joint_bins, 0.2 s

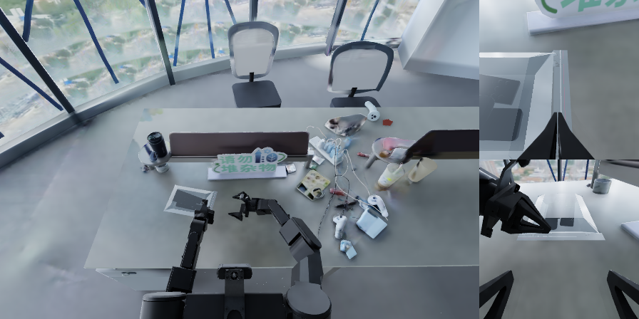R joints -47 15 53 -48 -28 52 -4, 529 23 70, 19 94 -28, 98 -20 0, 99. L joints 13 -7 -11 88 9 -1 -43, 524 155 43, 82 -17 -55, -20 -98 0, 1. Camera -52 -12 1211, 62 0 -79, -1 -100 0

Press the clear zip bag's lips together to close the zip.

128 128 128 128 128 128 128 254 128 128 128 128 128 128 128 0
